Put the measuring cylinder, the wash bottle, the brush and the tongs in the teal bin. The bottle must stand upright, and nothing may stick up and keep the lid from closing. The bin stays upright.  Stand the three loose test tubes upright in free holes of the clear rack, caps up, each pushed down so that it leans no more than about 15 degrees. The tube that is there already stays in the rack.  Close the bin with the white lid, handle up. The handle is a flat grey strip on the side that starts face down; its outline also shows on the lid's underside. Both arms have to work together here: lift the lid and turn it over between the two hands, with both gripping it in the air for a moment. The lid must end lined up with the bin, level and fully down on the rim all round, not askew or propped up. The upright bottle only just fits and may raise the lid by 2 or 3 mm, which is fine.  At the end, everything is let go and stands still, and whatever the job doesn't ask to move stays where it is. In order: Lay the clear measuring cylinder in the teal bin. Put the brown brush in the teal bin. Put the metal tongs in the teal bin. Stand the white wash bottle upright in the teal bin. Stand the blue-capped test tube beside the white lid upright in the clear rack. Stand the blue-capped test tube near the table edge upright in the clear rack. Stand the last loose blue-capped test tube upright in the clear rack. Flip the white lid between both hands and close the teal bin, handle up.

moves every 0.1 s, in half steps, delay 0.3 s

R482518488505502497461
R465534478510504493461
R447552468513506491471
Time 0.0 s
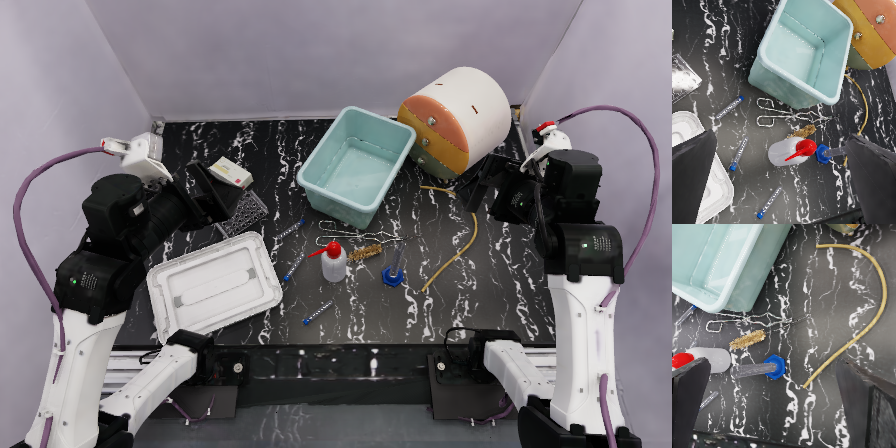C560 R565656356481553583594533501089 L448645352531533589587452488090

R447542468521512488500
R459534479527522489500
R486516500524530493500
R490524507523536494500
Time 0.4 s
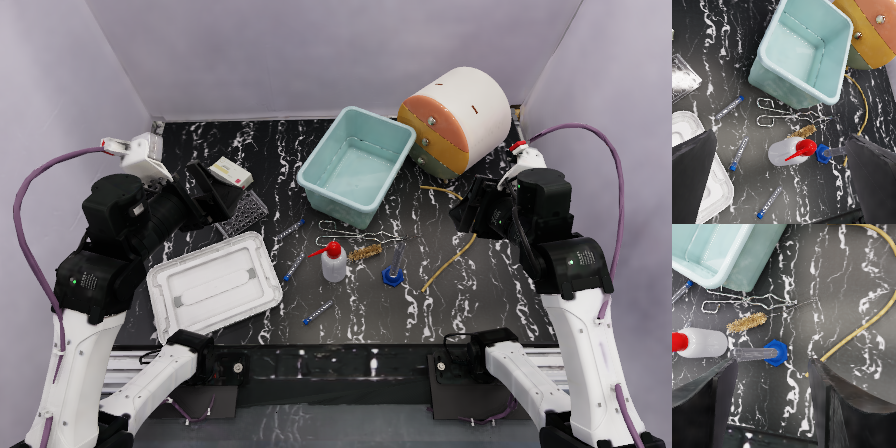C560 R557664350477555581595529507051 L448645352531533589587452488090

R488524503527536496500
R471534489528532495500
R480522492523528499500
R489520498526534499500
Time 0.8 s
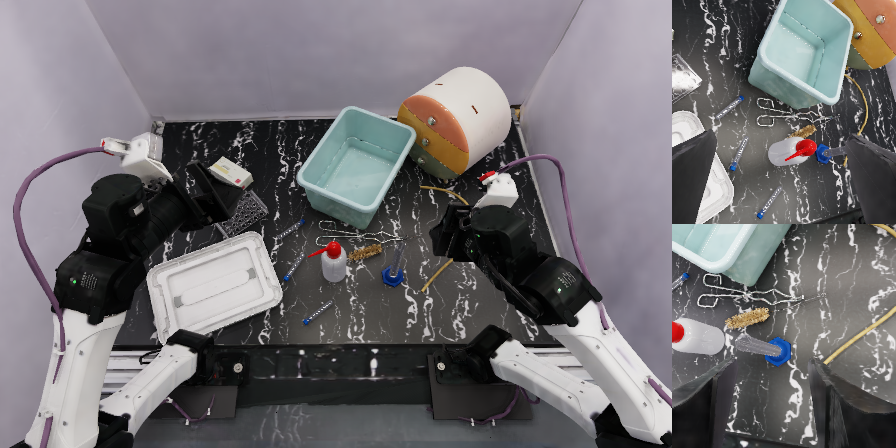C560 R549671345482549585597522508051 L448645352531533589587452488090

R490534500525534495500
R477556487525530488500
R483544490519522489500
R492544496522526490500
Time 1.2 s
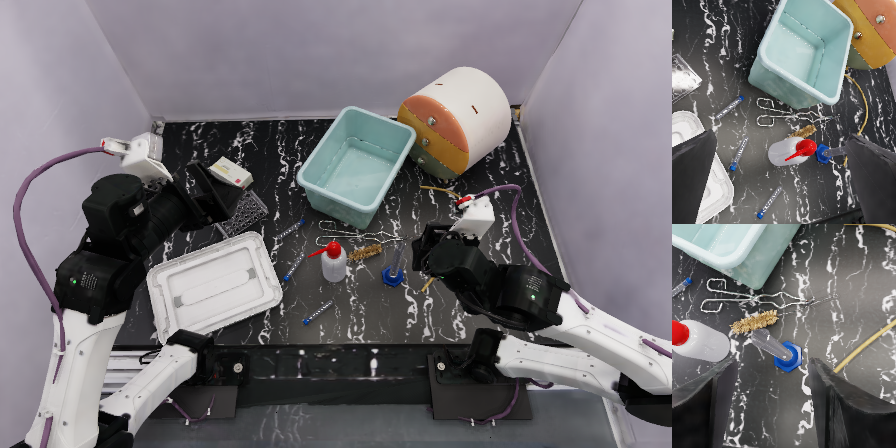C560 R542676342486542590598520506051 L448645352531533589587452488090

R497546499526524492500
R489558491529520490500
R494544495525516490500
R499550503525514490500
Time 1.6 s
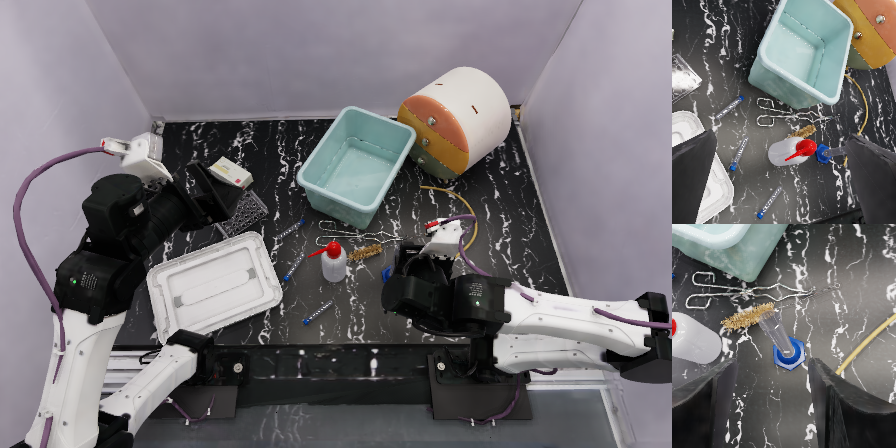C560 R535687339495539592599513500051 L448645352531533589587452488090

R505550511526512492500
R506552513529510493500
R500544510525506490500
R495534511524502496500
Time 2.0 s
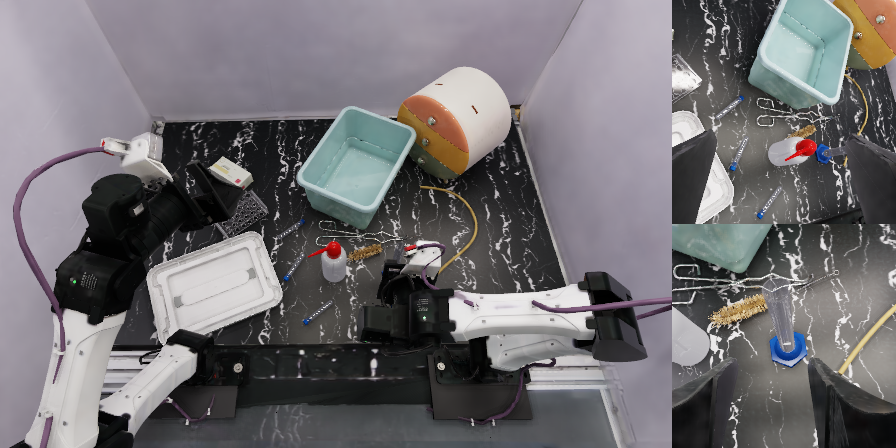C560 R532698337504535594600507494051 L448645352531533589587452488090

R493520512522500500500
R495520511521498498500
R495520511518498495500
R497514509518498495500
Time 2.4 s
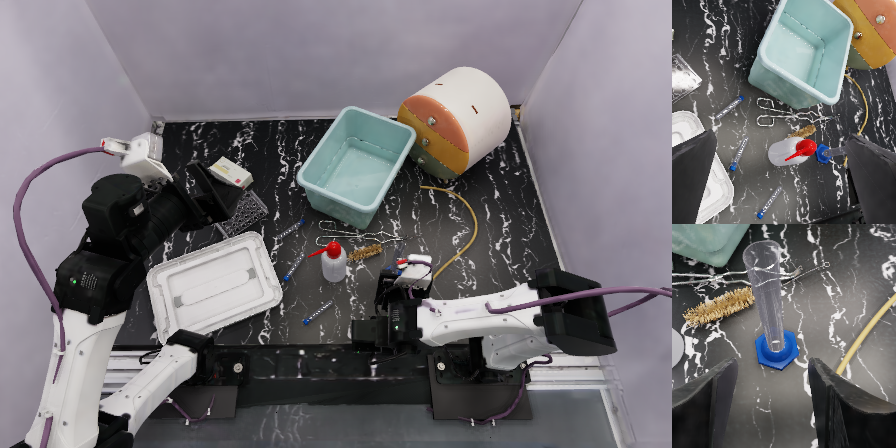C560 R532708338510530595599502489051 L448645352531533589587452488090

R498506508518498495500
R501504509518498495500
R503502508517498493500
R503502508517498493500
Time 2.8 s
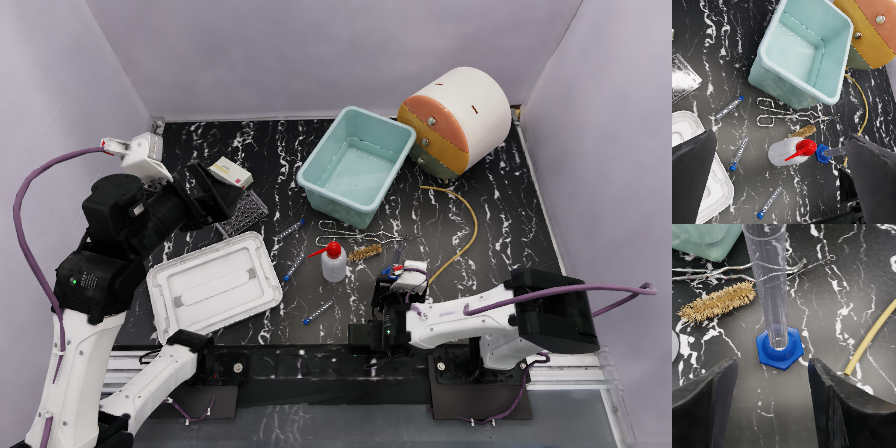C560 R531714339510528596599502489051 L448645352531533589587452488090

R503502508517498493500
R503496508515498494500
R504490507515496494500
R504484507514496495500
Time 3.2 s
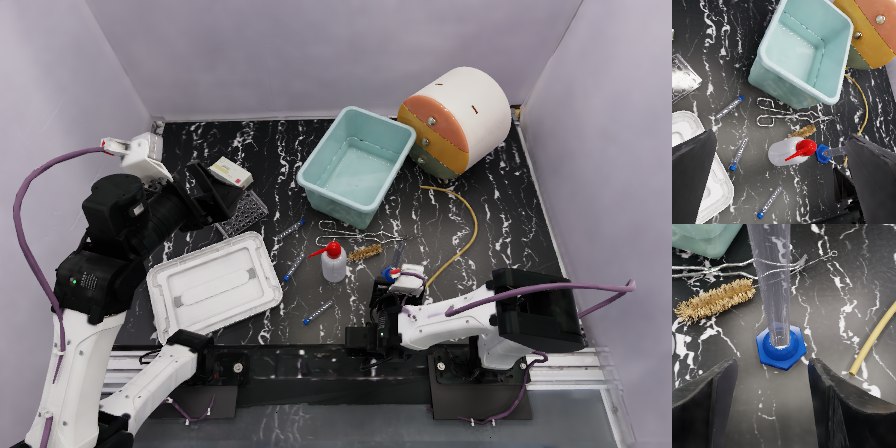C560 R530717339512526596599501488051 L448645352531533589587452488090

R506484505514496493500
R506482505513496491500
R508482504513496491500
R508484504512496489500
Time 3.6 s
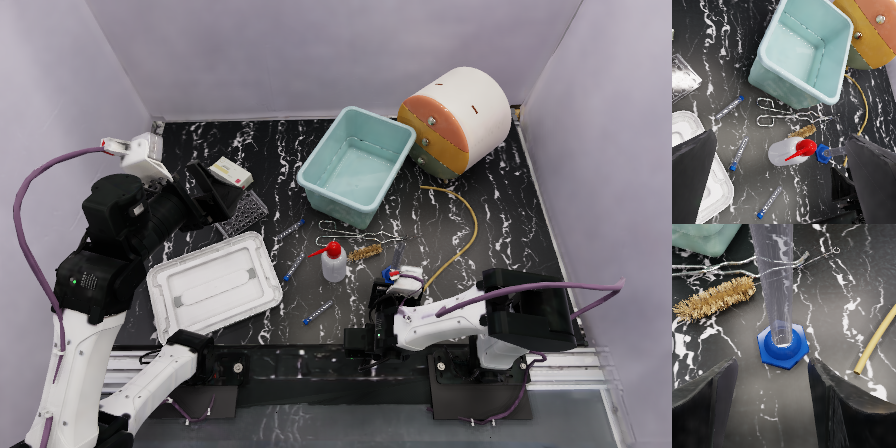C560 R530718339512525596599502487051 L448645352531533589587452488090

R508488502509496492500
R506494501505498494500
R504498499
hold
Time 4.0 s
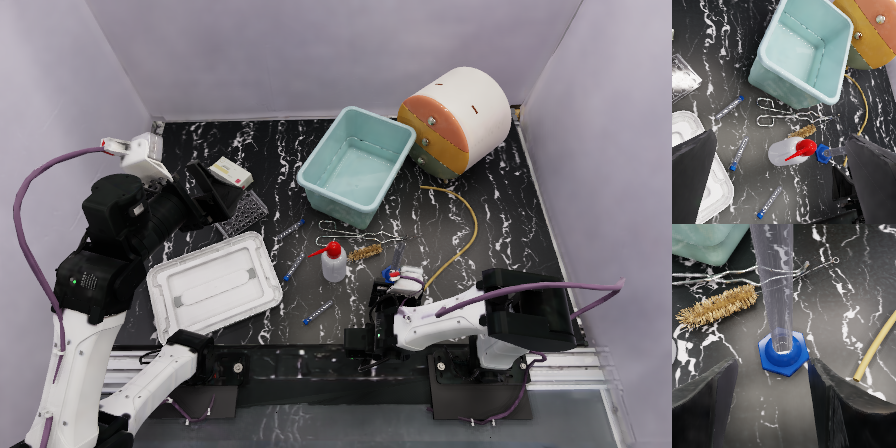C560 R530717340511521597599502488051 L448645352531533589587452488090

hold
hold
hold
R498510518
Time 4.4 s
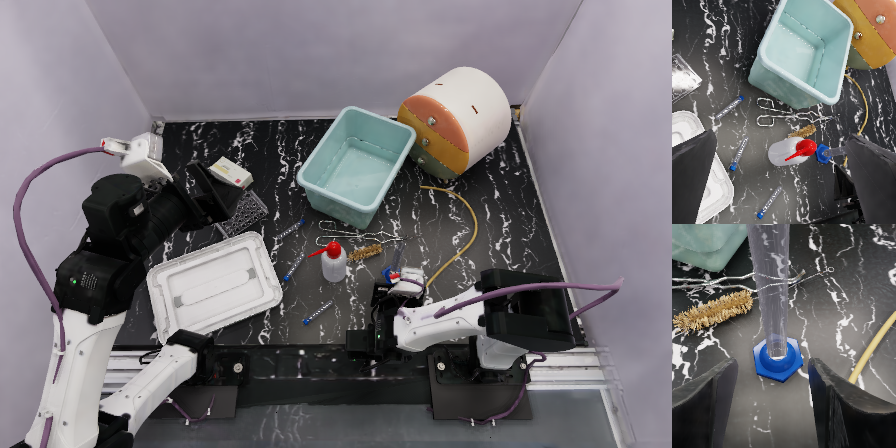C560 R531716340511518598599499489051 L448645352531533589587452488090

R499516534
R499514537
R488504542500500507500
R474500540500498507500
R475502538500496507500
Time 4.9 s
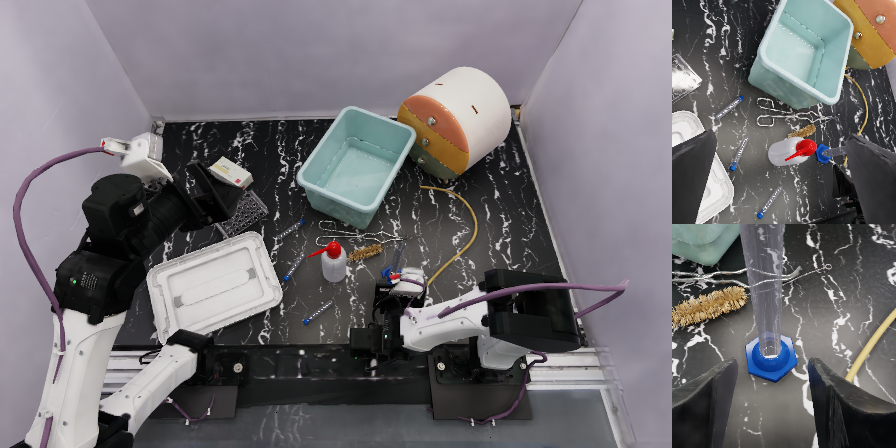C560 R533719342511519598599496489051 L448645352531533589587452488090

R477498537498498508500
R474496532498496511500
R471494529496494512500
R475498527496494512500
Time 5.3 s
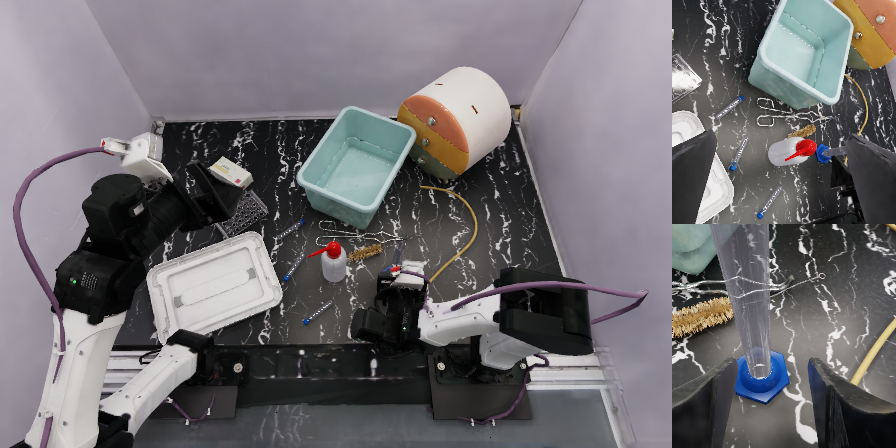C560 R535721347513517598599494488051 L448645352531533589587452488090

R479500526497494509500
R480502523497494509500
R479502519497492509500
R480500513497492509500
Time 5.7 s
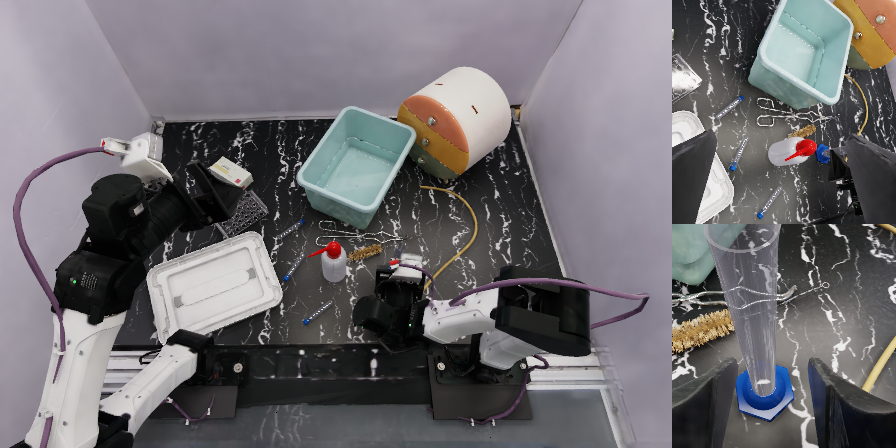C560 R534720350514517598599495487051 L448645352531533589587452488090

R480498509497492509500
R481498508497494509500
R483500507496494508500
R484500508496494508500
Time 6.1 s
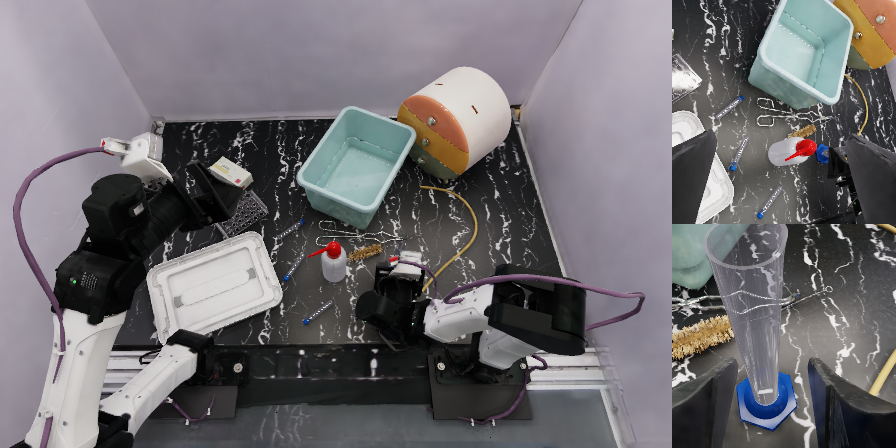C560 R534721352513517598599495488051 L448645352531533589587452488090

R486500507497496507500
R489498505499498506500
R491498501
R496500501
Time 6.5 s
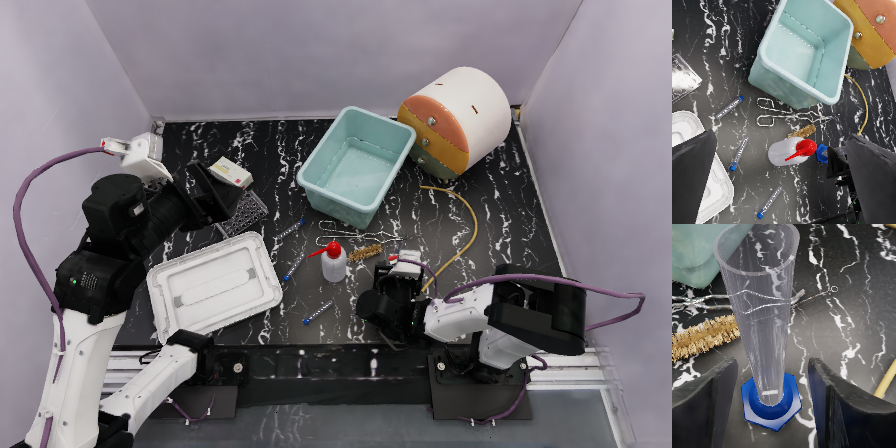C560 R533721352511518598599497489051 L448645352531533589587452488090

hold
hold
hold
R498496501
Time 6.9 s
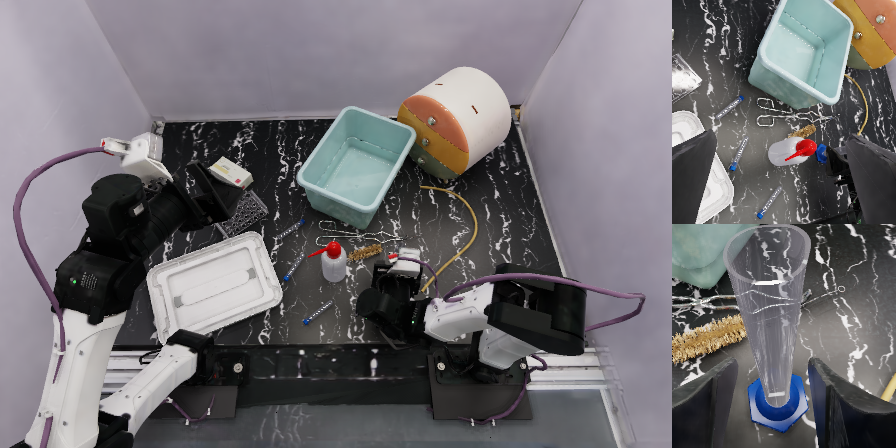C560 R532721353510519598599498490051 L448645352531533589587452488090

R498496501
R498496501
R498496501
hold
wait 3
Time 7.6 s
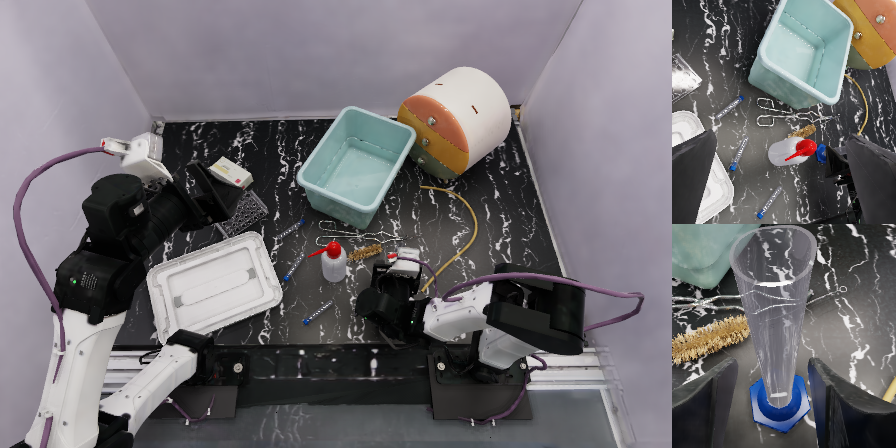C560 R532721353510519598600498490051 L448645352531533589587452488090

R502500499500500500460
R502500499500500500460
R502500499500500500460
R503500501500500500482
R503500501500500500482
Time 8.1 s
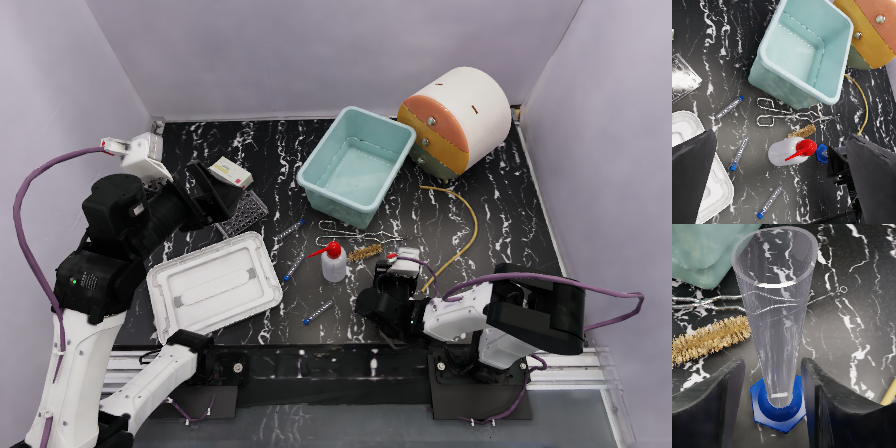C560 R531721353510519598600498490030 L448645352531533589587452488090

R502500499500500500482
R500498500
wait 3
R502470499500500500505
R502440499
R498394504497500502500
R495366511493498500500
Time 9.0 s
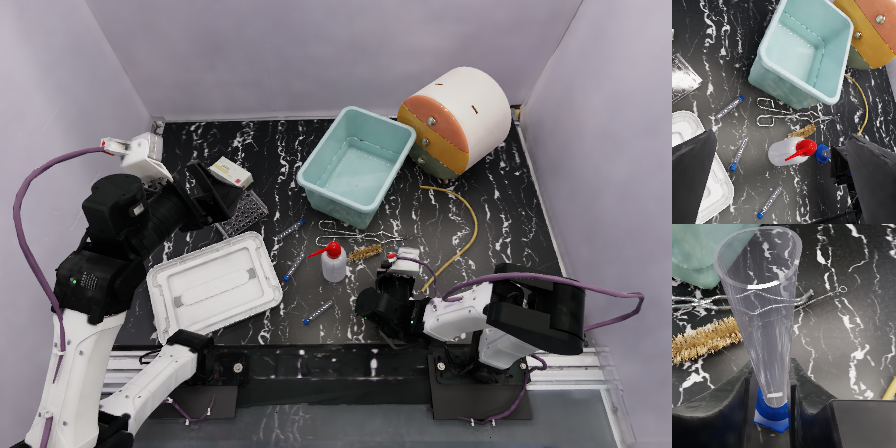C560 R532721353510519598599498490019 L448645352531533589587452488090

R498364518484496494500
R500376524474494486500
R492398542460488481500
R481410554451484478500
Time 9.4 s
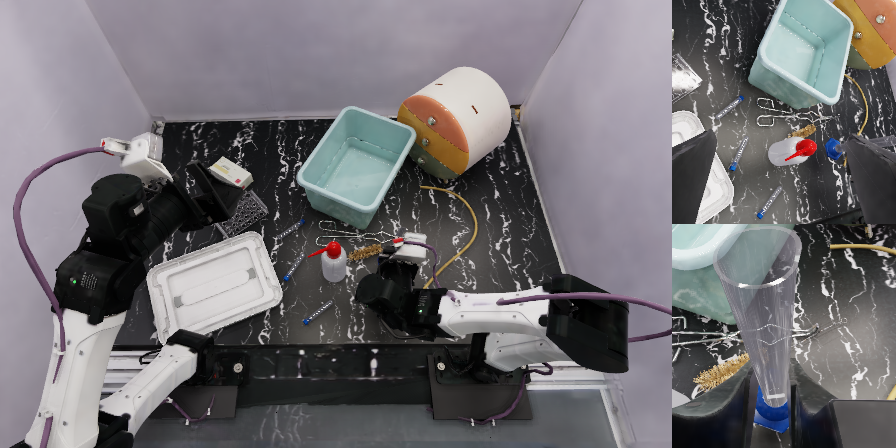C560 R530702355509518598599507489020 L448645352531533589587452488090

R474444561446480481500
R464478558444476482500
R462508550444474485500
R457516554446474488500
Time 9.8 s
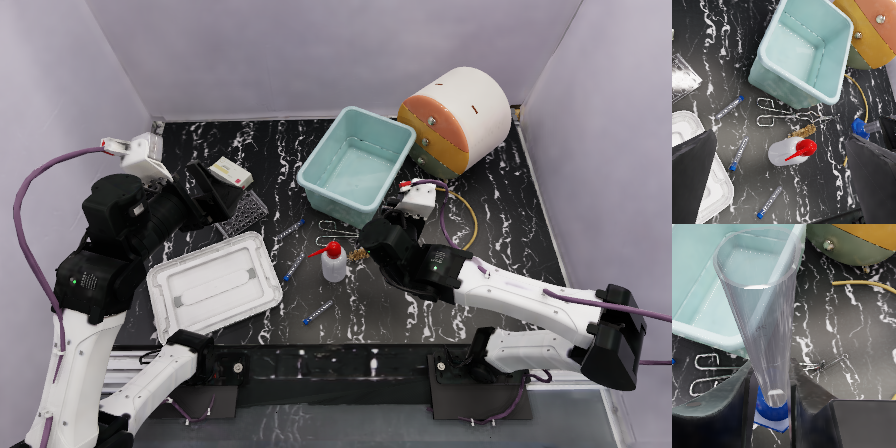C560 R528677364510528596599510487020 L448645352531533589587452488090

R453512559448476494500
R452510557453478498500
R450518558454478500500
R448526559457478500500
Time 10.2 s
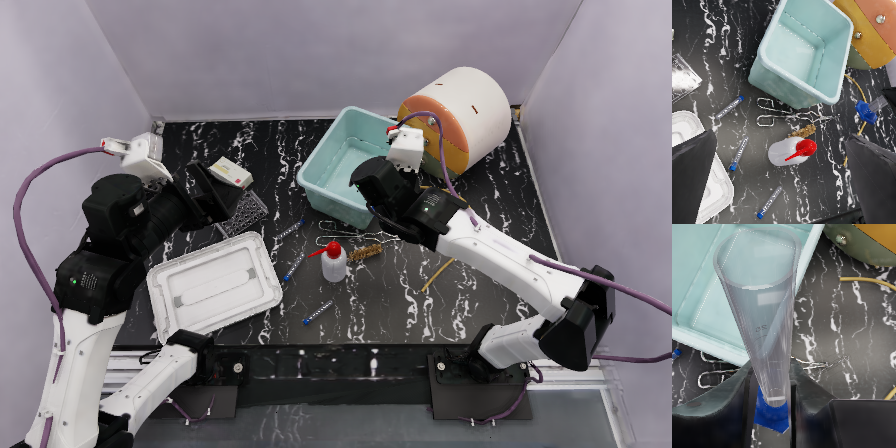C560 R524672375507548587599503490020 L448645352531533589587452488090

R446530563457480500500
R459530543467484501500
R463540542470484501500
R468546541471484503500
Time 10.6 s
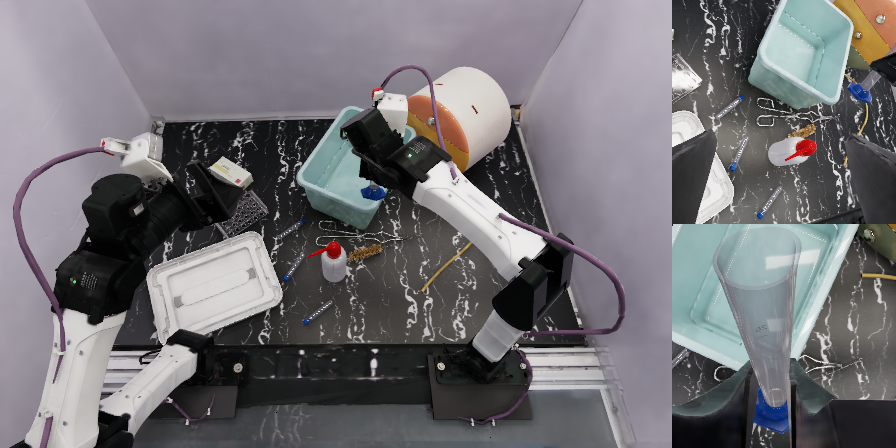C560 R518671387502563577600504495020 L448645352531533589587452488090

R462542562473484506500
R467540551478486507500
R475556546479486505500
R478562542480484506500
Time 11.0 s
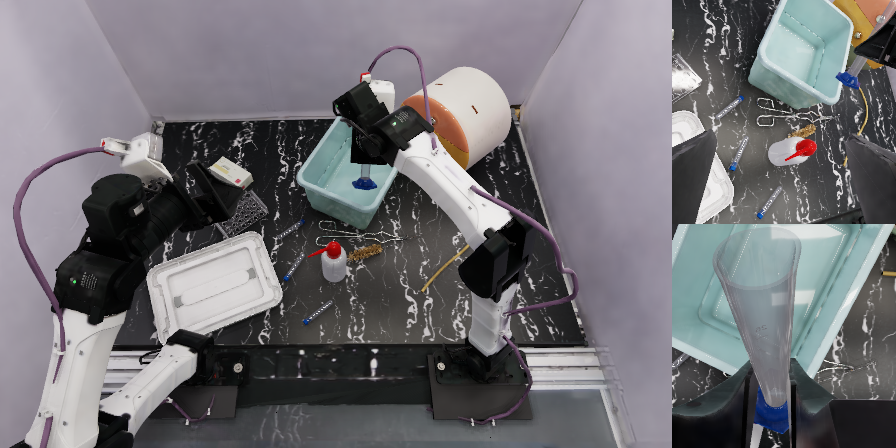C560 R513674396498573568600505498020 L448645352531533589587452488090

R473560557483484511500
R473548545488486511500
R480564538486486507500
R479572529485486506500
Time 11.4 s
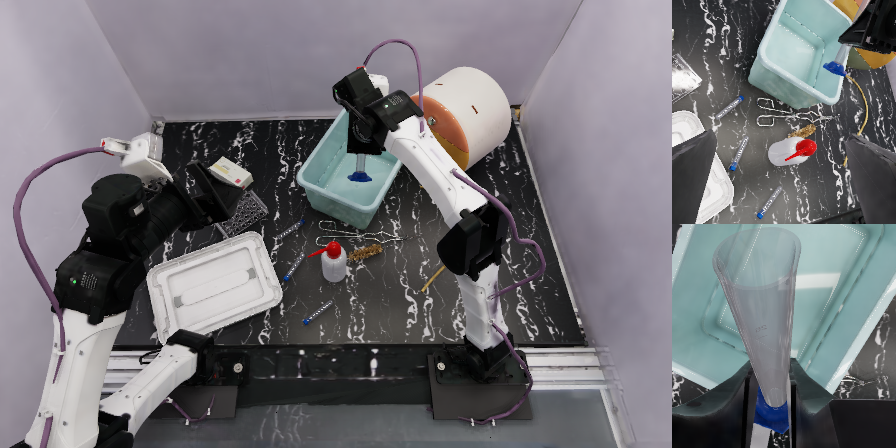C560 R511681405495579562600507500020 L448645352531533589587452488090

R475580534484484508500
R476564528488486508500
R477572516485486506500
R477572506483488504500
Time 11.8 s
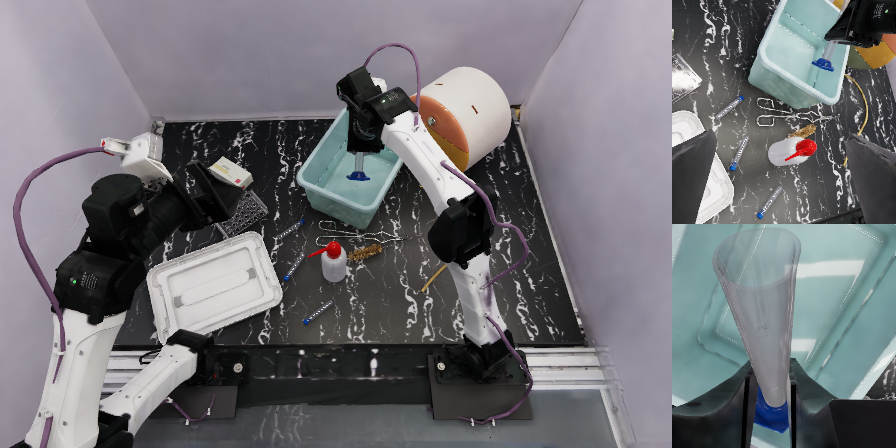C560 R511690411492583555600509501020 L448645352531533589587452488090

R476578500482488502500
R475596495481488501500
R479606490481490501500
R480602489484490501500
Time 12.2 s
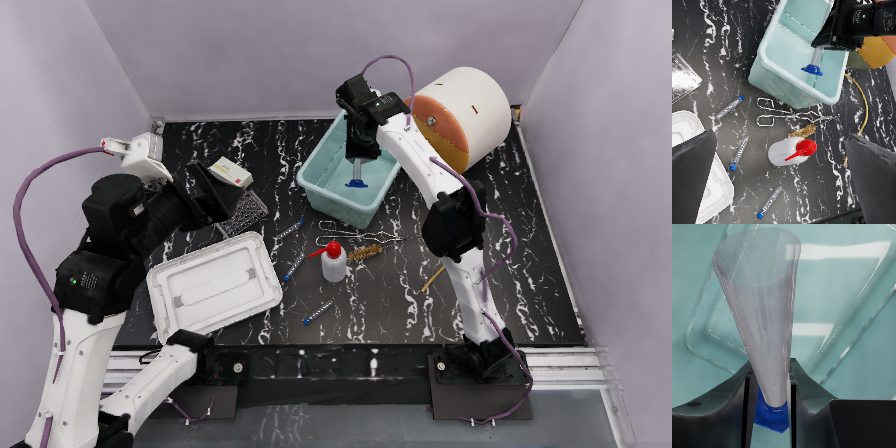C560 R510700412490587548600509503020 L448645352531533589587452488090

R481594496489492502500
R479582505496492505500
R480558509500494507500
R479554512500494507500
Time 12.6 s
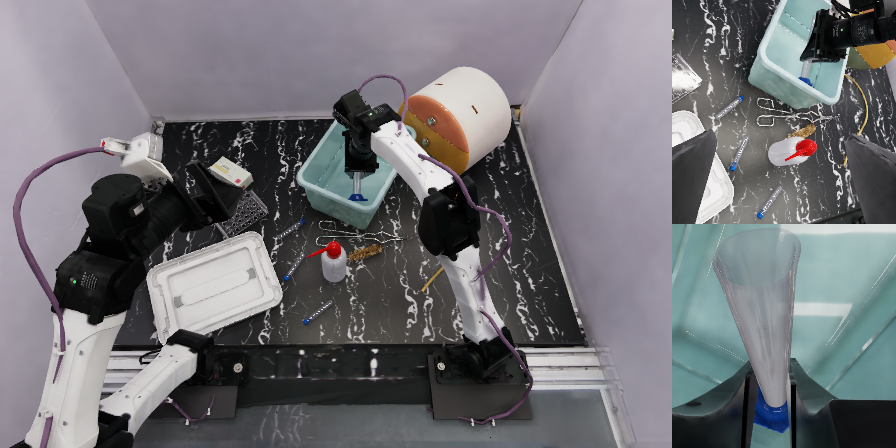C560 R510713409492592539600507504020 L448645352531533589587452488090

R477544516503494508500
R477548516503494508500
R482550510499494506500
R483550507498494504500
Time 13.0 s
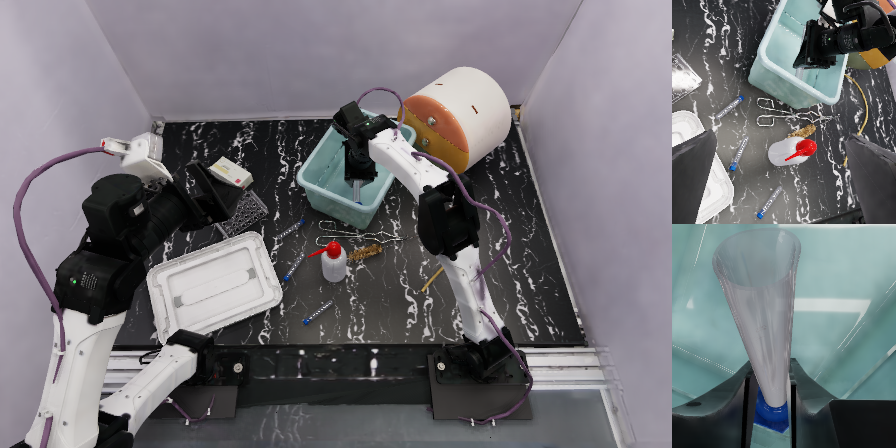C560 R510720409492592538600507504020 L448645352531533589587452488090

R483544507498494504500
R483544507498494504500
R485548506498494504500
R485552506497494502500
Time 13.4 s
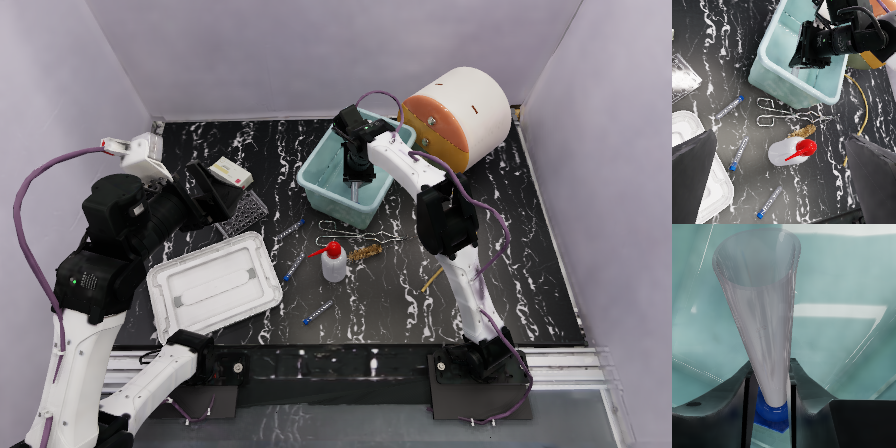C560 R509724411491592539600508504020 L448645352531533589587452488090

R486558505495494503500
R487556502494494502500
R489554498494494502500
R489552495493494500500
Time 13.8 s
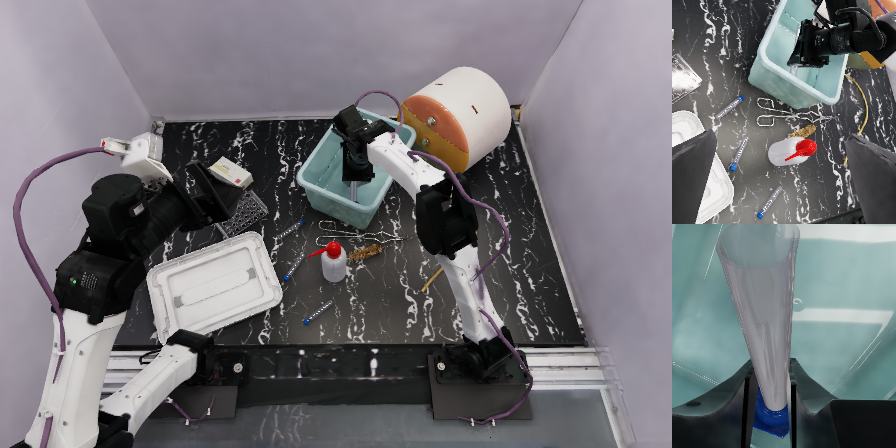C560 R509724412490591540600509504020 L448645352531533589587452488090

R488550493491494501500
R488550493491494501500
R490550492491494501500
R490548492491494501500
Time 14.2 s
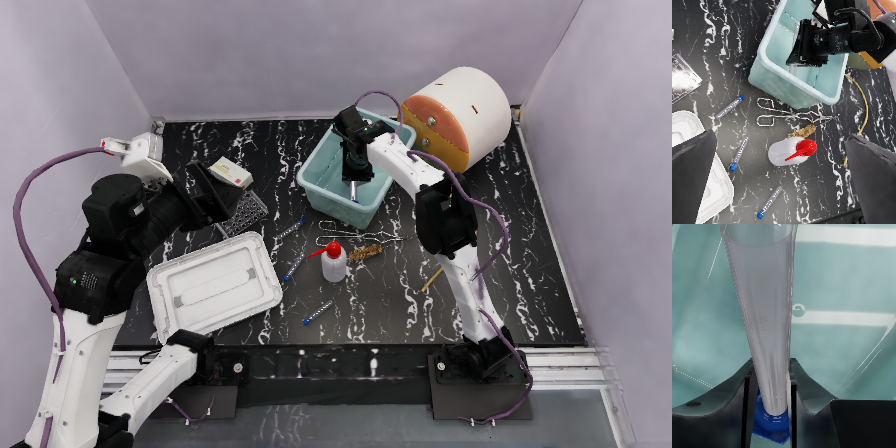C560 R508725413490591541599509504020 L448645352531533589587452488090

R491544487490494500500
R493542486490494500500
R494538485490496500500
R498522487494496499500
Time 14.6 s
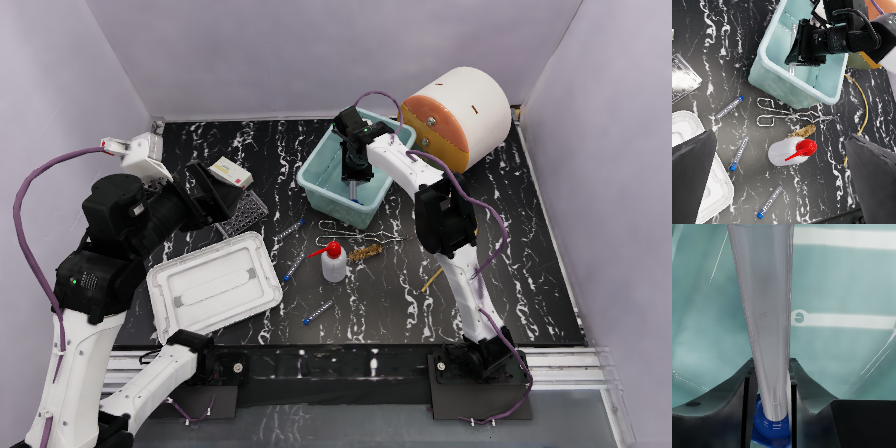C560 R508726414489590542599510505020 L448645352531533589587452488090

R497492495
R493472504506498501500
R495472506507500503500
R495472506507500503500
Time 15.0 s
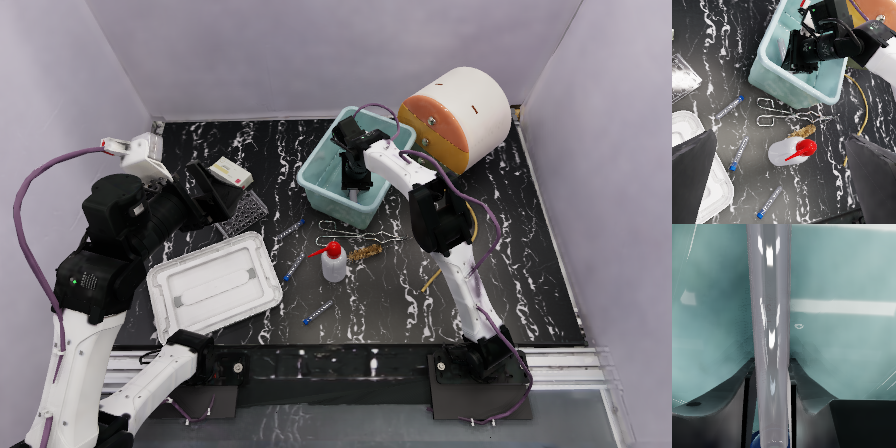C560 R508735411490593535599509505020 L448645352531533589587452488090

R495472506507500503500
R495472506507500503500
R495474506506500501500
R495474506506500501500
R497476507
R500480507
R502486506
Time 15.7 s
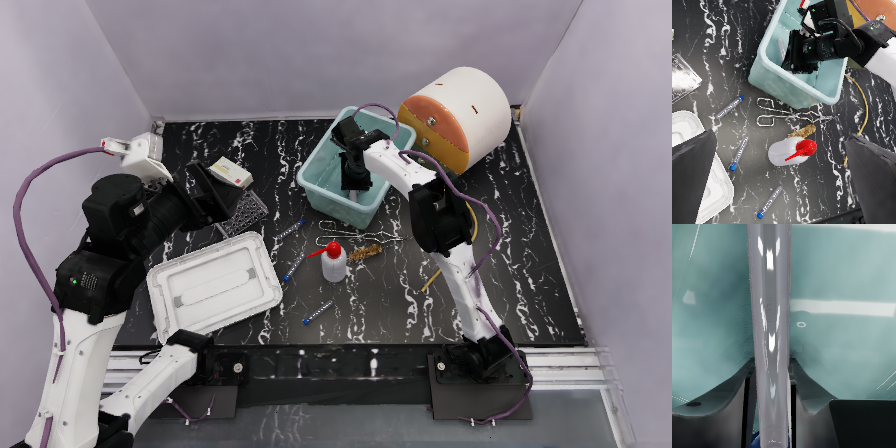C560 R508734411489593535599509506019 L448645352531533589587452488090

R502492506
R504498502
R504502502
R504506499
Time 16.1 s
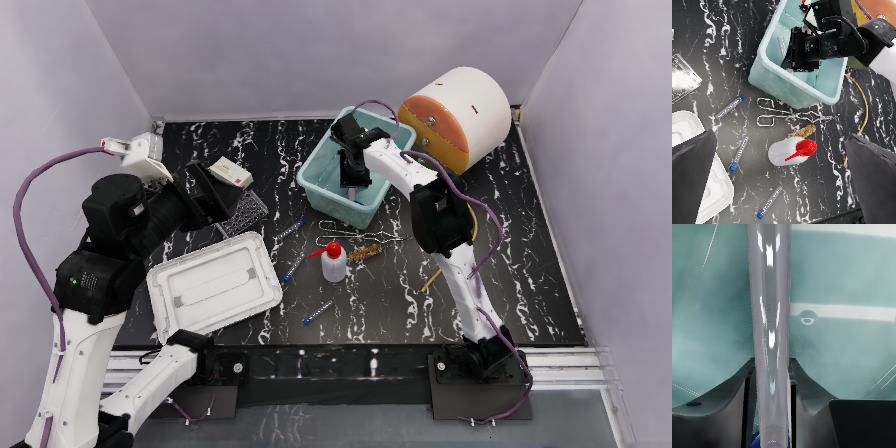C560 R507732411488592537599510507019 L448645352531533589587452488090

R504506499
R503506501
R503506501
R503506501500500500514
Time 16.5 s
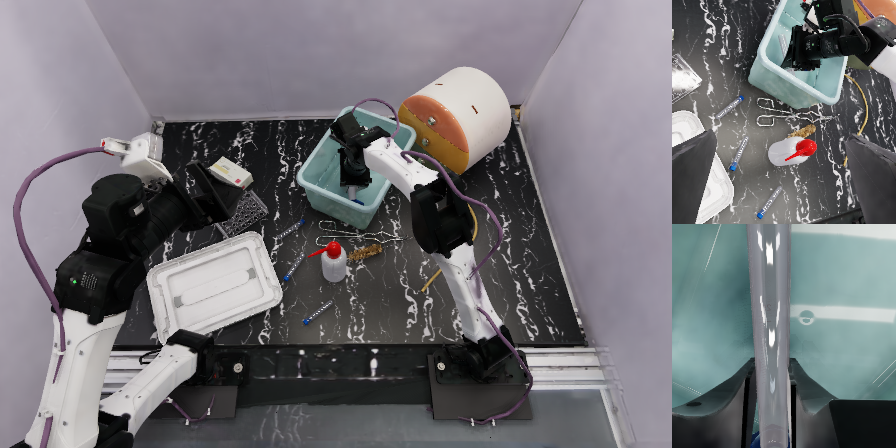C560 R507731412489592538599510507019 L448645352531533589587452488090

R500506500500500500512
R500506500500500500510
R500506500
R500506500
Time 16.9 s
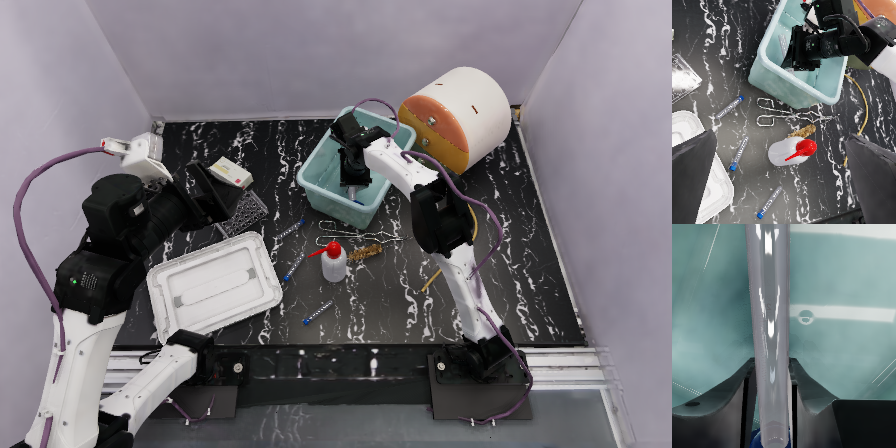C560 R507731412489592537599509507026 L448645352531533589587452488090

R500506500
R500506500
R500506500
R502486496
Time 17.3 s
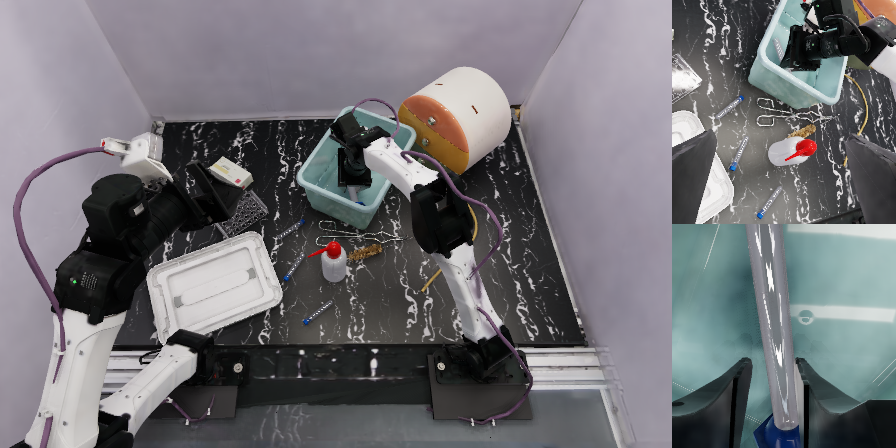C560 R507731412489592538599509507031 L448645352531533589587452488090

R504468492
R502438484497504502500
R497410478496508505500
R483396475495518513500
R471396471491526523500
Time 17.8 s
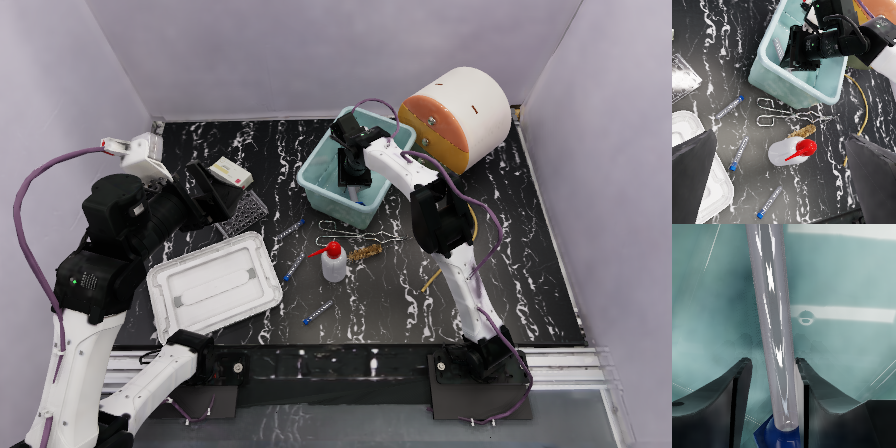C560 R507731412489592537599509507031 L448645352531533589587452488090

R464410461485536527500
R459428453477540530500
R467434448471544532500
R475436445468546534500
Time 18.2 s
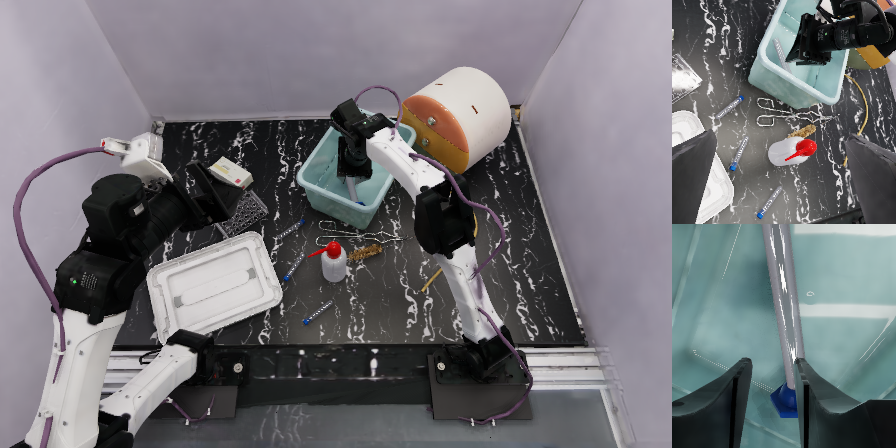C560 R506719411487591539599514500031 L448645352531533589587452488090

R496438440465546534500
R511432437462548533500
R527414436465550534500
R536406435465550534500
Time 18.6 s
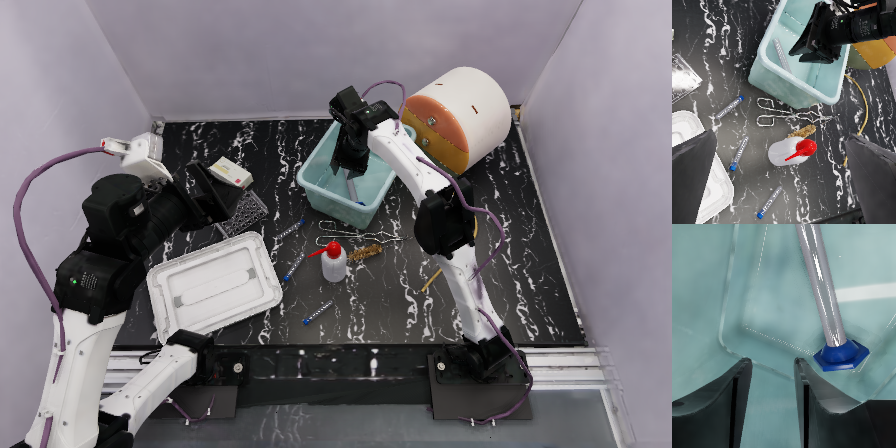C560 R501709408482592535595526480031 L448645352531533589587452488090

R542418430464550532500
R537432426460548530500
R523454417459546528500
R513466412459546528500
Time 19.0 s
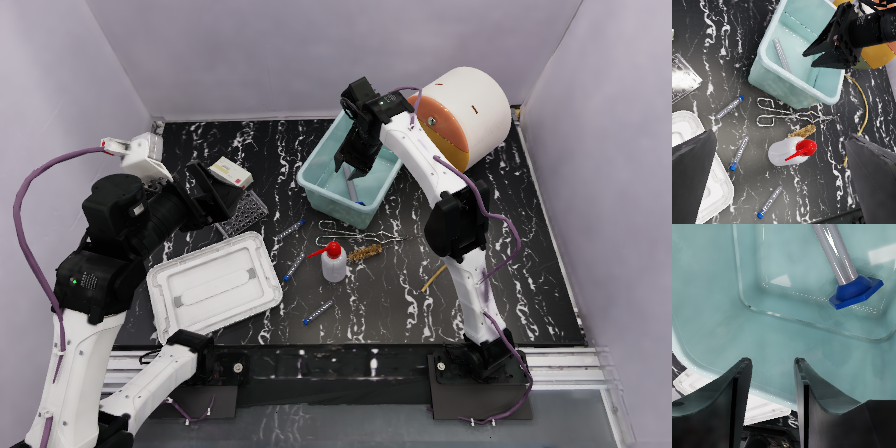C560 R504697401475593528584535458031 L448645352531533589587452488090

R503484401459546528500
R498486400463548530500
R494496405469546529500
R491502412473544528500
